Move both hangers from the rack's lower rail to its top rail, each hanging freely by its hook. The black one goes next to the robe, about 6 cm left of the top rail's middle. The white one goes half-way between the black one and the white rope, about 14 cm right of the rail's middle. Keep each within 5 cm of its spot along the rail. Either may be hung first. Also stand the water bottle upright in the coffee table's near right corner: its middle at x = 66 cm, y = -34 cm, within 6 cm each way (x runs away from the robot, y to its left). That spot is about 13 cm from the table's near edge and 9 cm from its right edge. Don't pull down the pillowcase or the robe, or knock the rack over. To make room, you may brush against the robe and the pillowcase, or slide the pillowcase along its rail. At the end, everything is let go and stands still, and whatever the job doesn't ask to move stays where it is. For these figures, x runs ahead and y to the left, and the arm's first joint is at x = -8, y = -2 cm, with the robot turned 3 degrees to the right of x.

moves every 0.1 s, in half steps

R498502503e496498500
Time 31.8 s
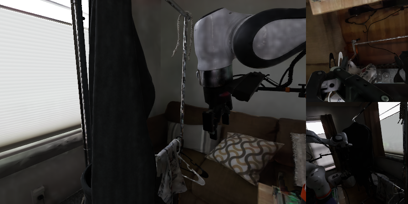C511 R555550364524595519430531435085e650473310

R489512514497498501500e483494501
R477526530496494500500e464486506
R461544551493490500500e437478511
R451566576488486500500e411470518
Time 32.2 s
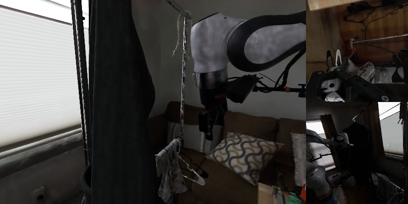C511 R551553368523596518432529433085e646472312

R443586597486482501500e390466531
R441606612483480501500e374464549
R443622624478478505500e366466570
R447636632476476509500e363470594
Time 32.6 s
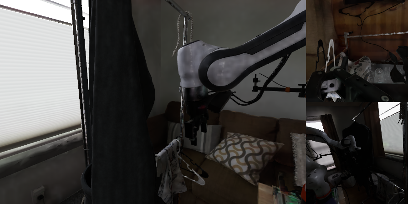C511 R543567385519597514438523425085e630467318

R454646641473474514500e370478620
R462654643473474521500e382488646
R470656646474474527500e401498669
R478656646477476533500e425512688
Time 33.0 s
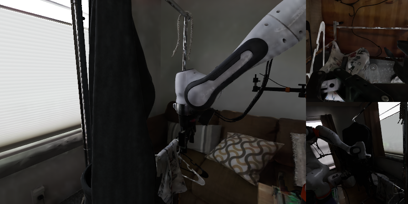C511 R539589408507600506447509416085e614465337

R487650644483478539500e452526701
R498644644487482544500e482540705
R509632646494486548500e515554706
R517616649501490552500e551566705
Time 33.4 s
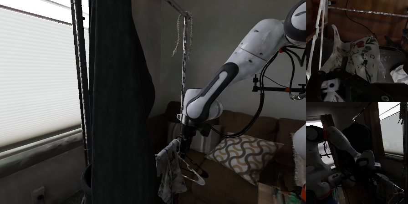C511 R541609430487599502454496411085e611470363

R523600646509496555500e581578693
R530582638514502553500e603586673
R537564628519506549500e617590646
R544546620524510545500e623592620
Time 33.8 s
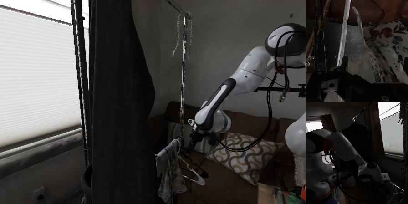C511 R549621451464593510455492411085e624480387

R549530612525514539500e626590593
R553518601527516533500e619586570
R554510587525516527500e609578552
R549504572522514521500e593568536
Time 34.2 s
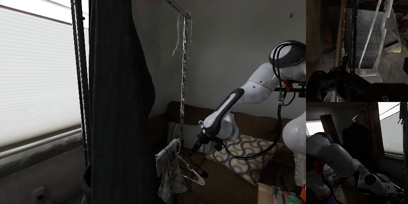C511 R559625467452584526448497414085e640492398

R538500554518512516500e573554523
R521496534513508510500e548536513
R504494516507504507500e526520507
R496492507
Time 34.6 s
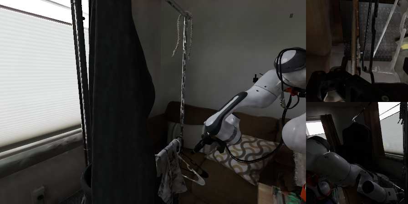C511 R564626472449579533444499417085e648498400

R497494501
R500494500
R501494498
R501496498
R501496498
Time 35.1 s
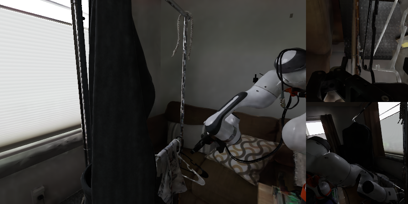C511 R563625473449579534444499417085e649498401

R502498497
R502500497
R503500495
R503500495
R501500494
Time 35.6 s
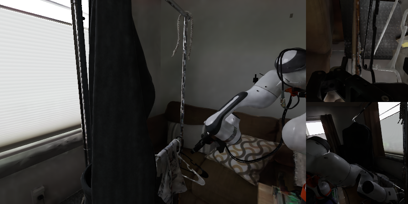C511 R563625473448579534444500417085e649498401

R500500496
hold
hold
hold
hold
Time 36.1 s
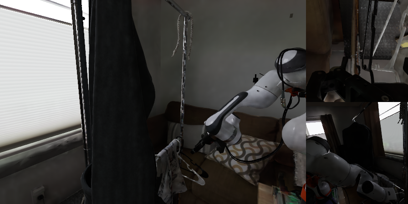C511 R563625472448579534444500417085e649499401

R486522508500500500466
R469544516500500500466
R452568525500500500460
R440586536501500498465
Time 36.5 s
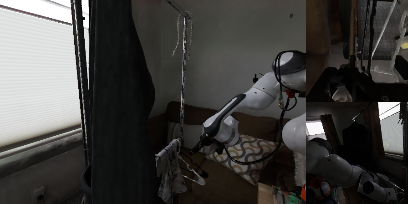C511 R560628473448579534445499417059e647502403

R442588542501502498475
R447584545501502498484
R465564537501502498493
R482544529
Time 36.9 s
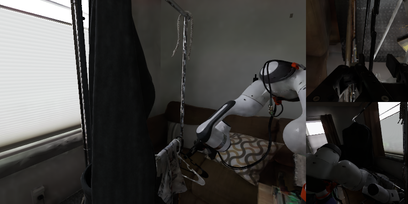C511 R553637476448578534445499417038e641510410

R495530520
R501522514
R503520511
R502518508
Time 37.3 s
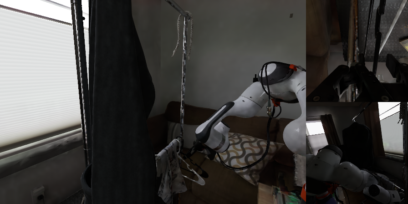C511 R553638478448578535444500417038e640511411

R499518506
R496514502
R496508502
hold
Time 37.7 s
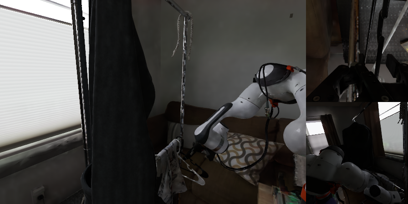C511 R553640478449579535444500417038e638512412

hold
hold
hold
hold
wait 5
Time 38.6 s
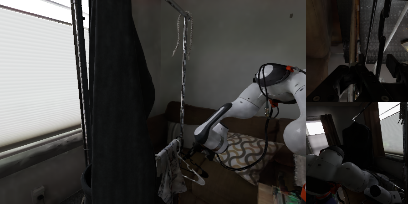C511 R553641479449579535444500417038e638513412

R502498497497500501462
R502498497497500501462
R502498497497500501465
R500498496499498502474
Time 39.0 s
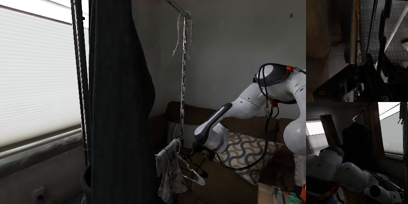C511 R553641479449579535444500417012e638513412

R499498497499498502484
R498498496499498502493
R496498495499498502493
R496498495500498500493
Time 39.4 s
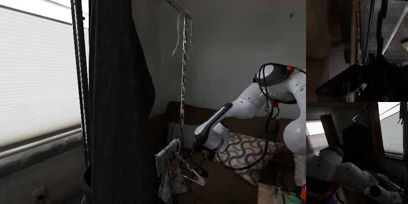C511 R553641479449579535444500417007e639513412

R496498495
R498498496
hold
hold
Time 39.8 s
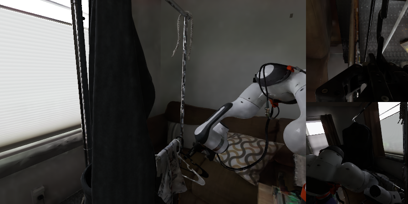C511 R553641478449579534444500417007e639512412

R507472497495500492494
R510444495491500488494
R518418490486500480494
R523396489483502473494
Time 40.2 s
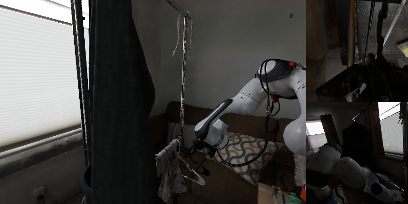C511 R554636477451582529446498416007e636505408

R533394480483504466494
R544400473482506461494
R560396464479508457494
R568390457478508456494
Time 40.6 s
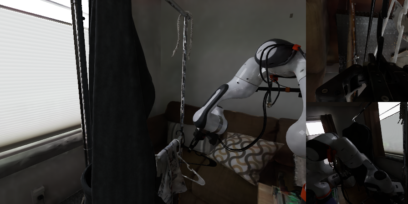C511 R559625473466592518448497415007e623486394

R578378454476508455494
R582374450477508453494
R583374448477508453494
R578378449478506456494
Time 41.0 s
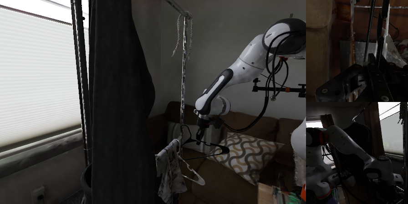C511 R570610467486599506446498416007e616474377

R565378455479506461494
R551378466483506466494
R534364471488506474494
R520350475490504478494
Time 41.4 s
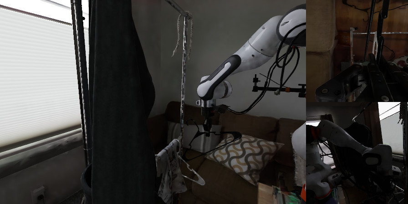C511 R582590458506600493444497417007e617468363

R503328476495504485494
R491310476501506491494
R476302471505506496494
R462300463506506501494
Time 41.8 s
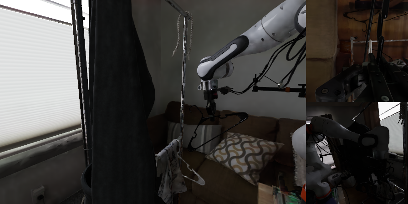C511 R584563452512599490442499419007e618465351

R442306448507504507494
R429314440509502512494
R415326429513502517494
R405336418515500521494
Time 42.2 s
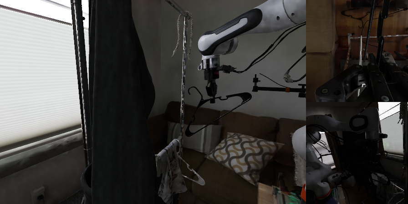C511 R579539444510599493441500419007e618464338

R394348409518498525494
R389356402518498528494
R385360397520498529494
R383362396519498530494
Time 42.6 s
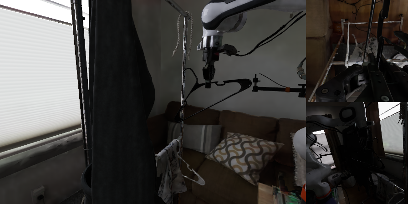C511 R563515426497600502442500419007e620466321

R382364395519496530494
R382362395519496530494
R383362396519496530494
R383360396519496530494
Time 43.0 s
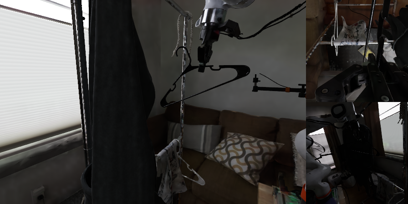C511 R548497409485598511443501418007e623470309

R385354401518496532494
R385346404518496532494
R393332423519496535494
R399318438519496535494
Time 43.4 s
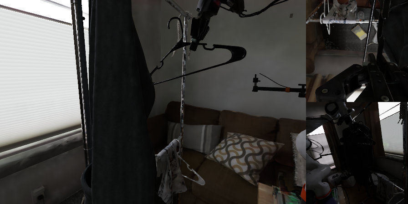C511 R534476393472593522444502417007e624472303

R411304465518496537494
R420294486516494538494
R429300506514494534494
R435312521511494532494
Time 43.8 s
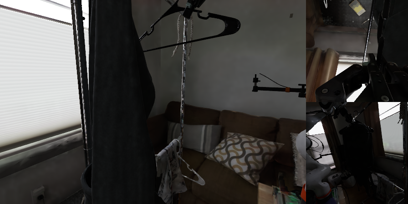C511 R526450387458585532445504416007e623471306

R446348530507496527494
R456380534504496521494
R470420531501496514494
R477446526498498511494
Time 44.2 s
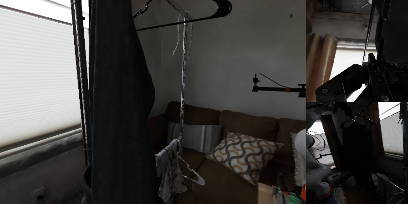C511 R522436388451580533446502416007e620468314

R484464523498500508494
R487472520499500506494
R489474522500500507494
R489476522500500507494
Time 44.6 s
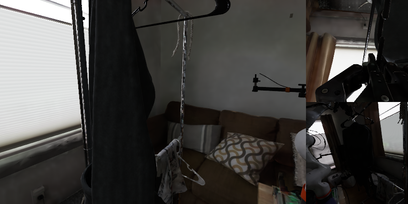C511 R521435388450580533447501415007e619467316

R492480521
R491484515
R492490509
R492494502
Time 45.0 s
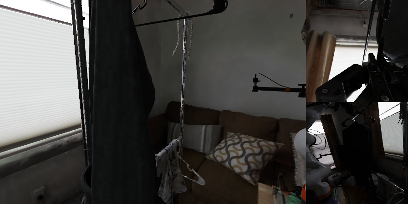C511 R520432391448579532447500415007e618467319

R495498497
R498498496
hold
hold
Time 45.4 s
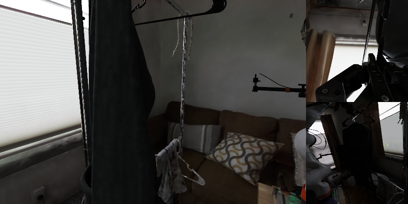C511 R520432391448579533447500415007e618467319

hold
R501504498
R501504498
R503504499
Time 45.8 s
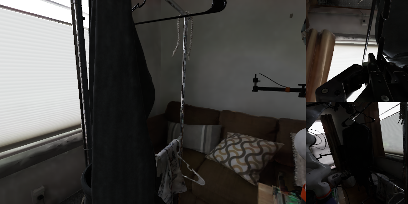C511 R519431391447579533447500415007e618467319

R502506501
R502506501
R503504502
R503502502
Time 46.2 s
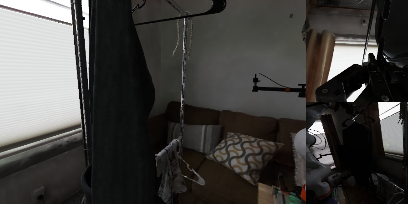C511 R519432391448579533447500415007e618467319

hold
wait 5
R477502514
R456504527
R433506541
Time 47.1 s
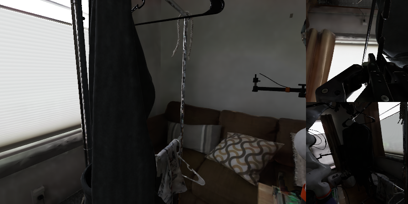C511 R519432392447578533447500415007e618467319

R419508551
R418504558
R421500557
R442506542
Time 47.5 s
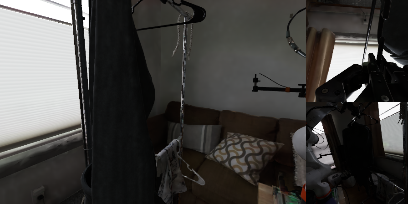C511 R506437399448579533447500415007e613466327

R462514528
R483522516
R497532505
R501540498
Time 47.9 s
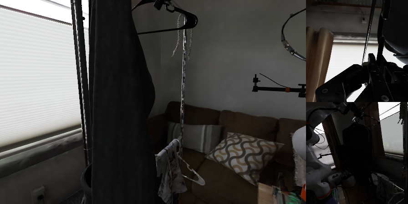C511 R502441403447579531447498415007e612466329

R506546494
R508532491
R508520491
R505508489
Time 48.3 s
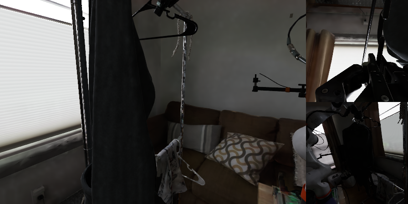C511 R503445403448579532446499416007e613466324

R502502489
R499498490
R498498492
R498498492
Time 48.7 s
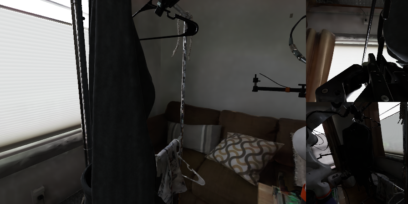C511 R503446402448579533446500416007e614466322

R497498493
R498500496
hold
hold
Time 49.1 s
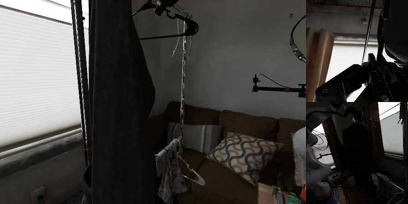C511 R503446401448579533447500415007e614466322

hold
hold
R500500500500500500532
R500500500500500500532
R500500500500500500530
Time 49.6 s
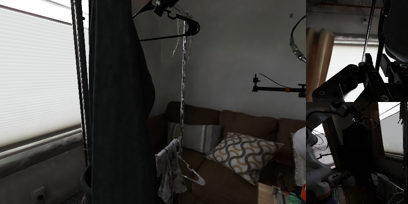C511 R503446402448579533447500415017e614466322

R500500500500500500521
R500500500500500500512
hold
hold
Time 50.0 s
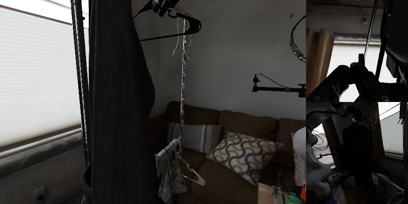C511 R503446402448579533447500415038e614466322

hold
hold
hold
hold
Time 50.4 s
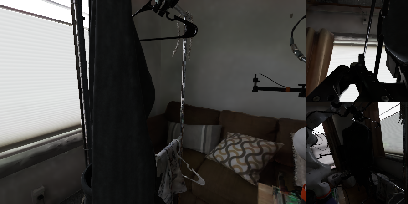C511 R503446402448579533447500415038e614466322

hold
hold
R520474491
R539448479
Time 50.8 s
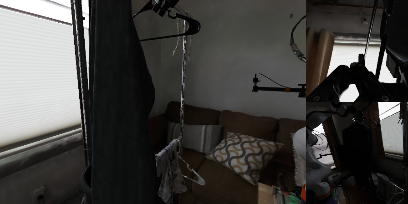C511 R504445402447578533447500416038e615466322

R582456503498498496500
R618478525494496491500
R636522565491494488500
R638560589489494487500
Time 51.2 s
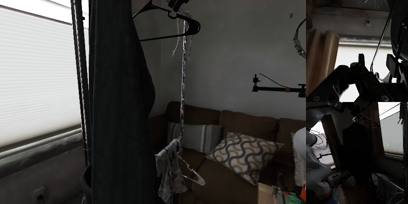C511 R520441408449580533447501415038e617466321

R632592602489494487500
R628608602488492485500
R626614596488492485500
R624614592489494487500
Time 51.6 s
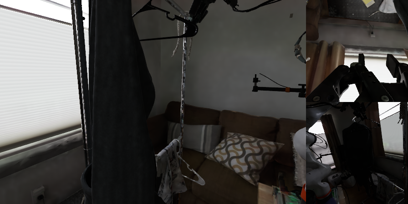C511 R538452424453583529449501414038e620466322

R617624581489496487500
R612632573491498485500
R599650561489502484500
R591664551490506482500
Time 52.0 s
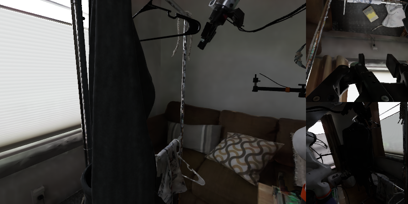C511 R558473439458588522450497413038e622466322

R576680533491510480500
R569690517493512477500
R559696499493514477500
R554698488492516474500
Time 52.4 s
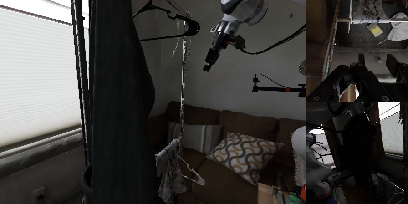C511 R567501444465592517445495417038e622466320

R544700485492516474500
R538700488495518474500
R523700497496518476500
R512698507496520476500
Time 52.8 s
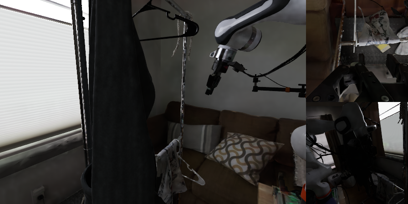C511 R572528443473595515440496420038e620467317

R490692520496518479500
R470686533495518481500
R444678550495516485500
R425672562496514488500
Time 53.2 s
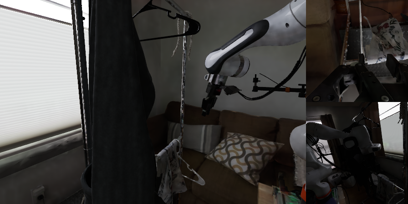C511 R569560446482597515432499427038e616466327

R407664572495512492500
R395662579496512495500
R394664578499510502500
R392666577504506509500
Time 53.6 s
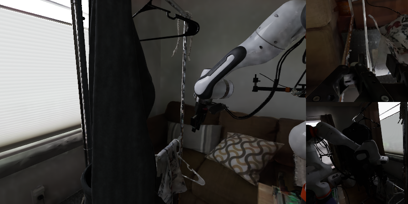C511 R559585455487598517428503430038e614466351

R415672563513498524500
R437676546521492534500
R469666521531484545500
R496656500536478548500
